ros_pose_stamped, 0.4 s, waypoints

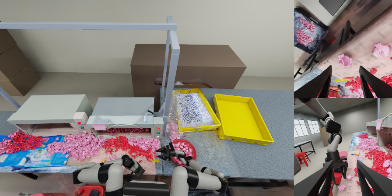R 311 -71 206, -16 97 17, 97 19 -18, 43. L 227 67 46, 11 -26 -96, 70 70 -11, 50. Camera -105 -12 1255, 69 4 -72, 4 -100 -1
right_pose: {position: {x: 0.3109, y: -0.0706, z: 0.2061}, orientation: {x: -0.460, y: -0.452, z: -0.439, w: 0.625}}
right_gripper: {position: 0.0432}
left_pose: {position: {x: 0.2271, y: 0.0666, z: 0.0464}, orientation: {x: 0.371, y: 0.917, z: -0.102, w: 0.104}}
left_gripper: {position: 0.0502}

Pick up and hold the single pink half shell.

right_pose: {position: {x: 0.3109, y: -0.0706, z: 0.2061}, orientation: {x: -0.460, y: -0.451, z: -0.439, w: 0.626}}
right_gripper: {position: 0.0445}
left_pose: {position: {x: 0.2338, y: 0.0593, z: 0.0370}, orientation: {x: 0.367, y: 0.918, z: -0.103, w: 0.109}}
left_gripper: {position: 0.0510}
